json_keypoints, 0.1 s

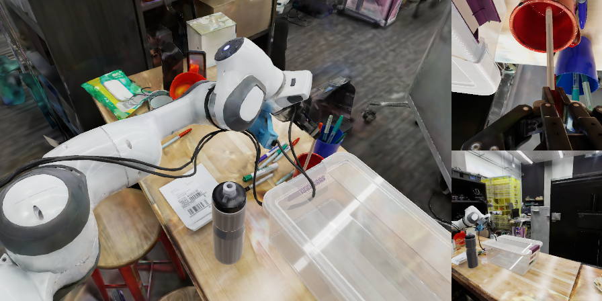R 691 381 171, 58 -30 -76, 22 95 -20, 11. Camera 159 -11 772, 38 57 -73, 83 -55 0
{"arm": {"points": [621.7, 417.0, 261.9, 688.1, 366.9, 174.1, 694.7, 396.0, 167.8]}}

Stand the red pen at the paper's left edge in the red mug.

{"arm": {"points": [625.1, 407.8, 238.2, 694.2, 362.0, 150.8, 698.8, 381.4, 146.7]}}
